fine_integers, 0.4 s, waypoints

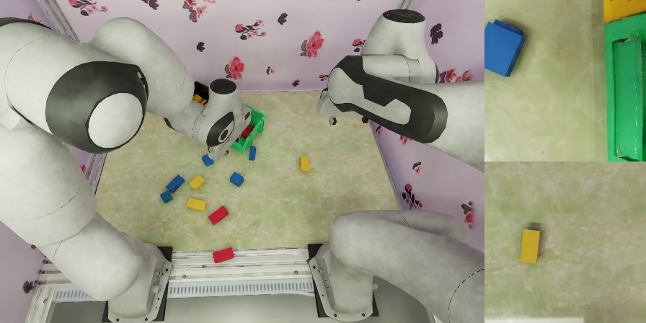R 327 -305 316, -2 -3 -100, 4 -100 3, 78. L 387 29 109, 2 -4 -100, 81 -58 4, 56. Camera -115 1 851, 51 -1 -86, -2 -100 0
32681,-30462,31612,31114,543,-270,7800,38731,2875,10928,27586,14104,-6,5589

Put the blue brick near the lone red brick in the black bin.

32679,-30461,31610,31114,543,-271,7800,30085,-830,10696,27969,14225,37,5561
